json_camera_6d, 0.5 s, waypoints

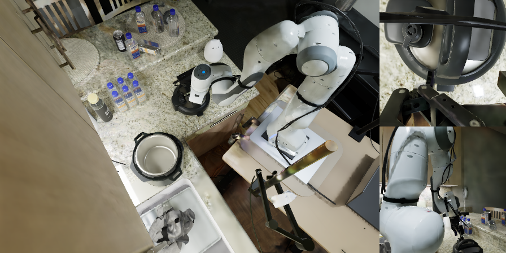R 45 -163 1269, -2 16 99, 87 -49 10, 83. Camera 1454, 0 -40 -92
{"arm": {"position": [0.045, -0.163, 1.269], "rotation": [-0.497, -0.858, 0.132, 0.867, -0.487, 0.099], "gripper": 0.083}}

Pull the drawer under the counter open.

{"arm": {"position": [0.083, -0.085, 1.274], "rotation": [-0.535, -0.836, -0.127, 0.838, -0.543, 0.044], "gripper": 0.087}}
